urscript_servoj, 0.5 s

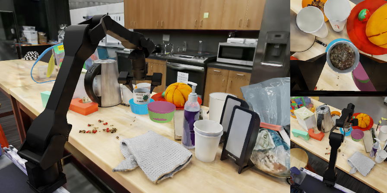R joints 6 123 104 -48 -7 -17, 501 77 98, 36 17 -92, 42 -91 0, 78. Camera -166 -405 357, 78 54 -33, 57 -82 0
servoj([0.1102, 2.1519, 1.8144, -0.8406, -0.1260, -0.2932])
rq_move(23)

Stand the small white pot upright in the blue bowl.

servoj([0.1106, 2.1615, 1.7449, -0.7610, -0.1249, -0.2935])
rq_move(31)
